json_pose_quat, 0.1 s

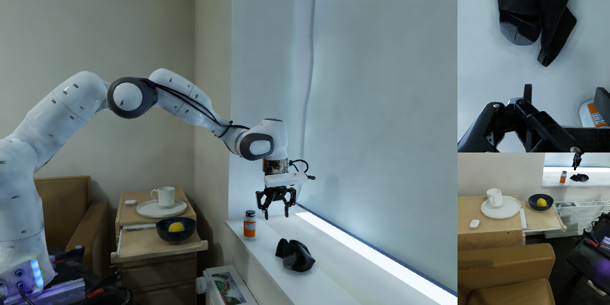R 641 -410 187, 9 -1 -100, -70 71 -7, 66. Camera -217 -859 547, 78 61 -13, 61 -79 -1
{"arm": {"position": [0.641, -0.410, 0.187], "rotation": [0.041, -0.378, 0.925, -0.020], "gripper": 0.066}}

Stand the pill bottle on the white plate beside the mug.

{"arm": {"position": [0.642, -0.395, 0.208], "rotation": [0.048, -0.483, 0.874, -0.004], "gripper": 0.074}}
